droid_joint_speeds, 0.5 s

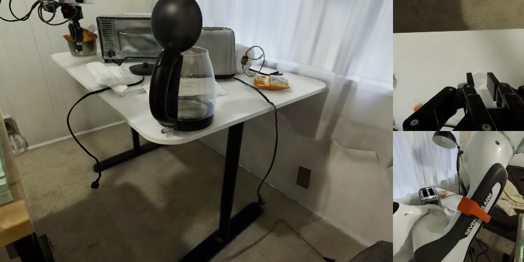R joints 37 36 15 -101 -12 135 61, 411 518 86, -1 1 -100, 4 100 1, 24. Camera 117 -645 273, 57 67 -47, 77 -63 3

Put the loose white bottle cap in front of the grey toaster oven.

[0.10, 0.21, -0.04, 0.23, -0.01, -0.03, 0.05, 1.00]
